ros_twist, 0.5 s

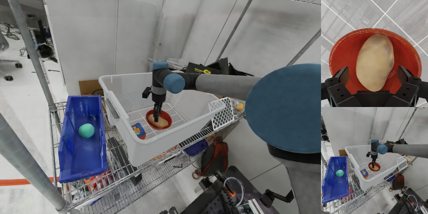R 744 -19 71, -24 -9 -97, 70 -71 -11, 81. Camera 370 371 571, 55 -56 -62, -53 -81 26

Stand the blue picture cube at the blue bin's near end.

twist: {linear: {x: 0.008, y: 0.003, z: 0.028}, angular: {x: 0.00, y: 0.00, z: 0.00}}
gripper: {position: 0.081}
